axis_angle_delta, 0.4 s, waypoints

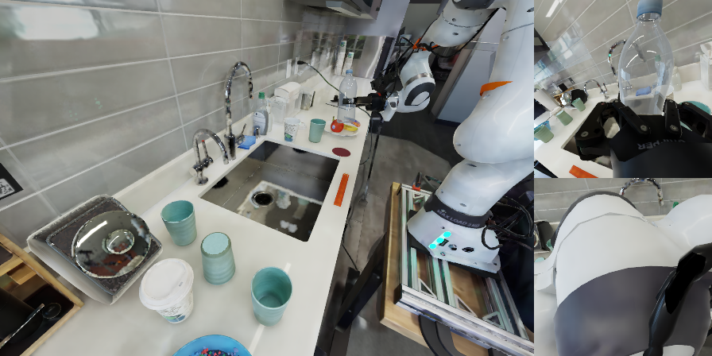R 412 -349 420, 88 46 -6, 40 -82 -41, 66. Camera 276 611 681, 35 -72 -60, -88 -48 5

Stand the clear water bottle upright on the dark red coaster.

position: -3.6 -2.2 -10.4; rotation: -0.77 -0.64 0.10 25.2; gripper: 2.9
